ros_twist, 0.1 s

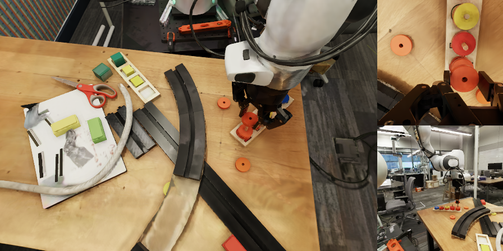R 563 99 82, -1 1 -100, 78 63 0, 36. Camera 805 -63 535, -45 3 -89, 5 100 0

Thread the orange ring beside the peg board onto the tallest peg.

twist: {linear: {x: 0.001, y: 0.000, z: -0.005}, angular: {x: 0.00, y: 0.00, z: 0.00}}
gripper: {position: 0.000}
